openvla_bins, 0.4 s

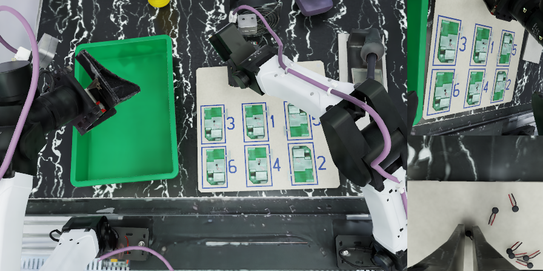R 98 -155 911, 4 -31 95, 100 -6 -6, 5. L -156 -70 659, 49 -46 74, 65 -37 -66, 87. Camera 850, -8 -30 -95

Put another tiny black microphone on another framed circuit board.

129 125 90 135 122 129 3 128 128 128 128 128 128 254
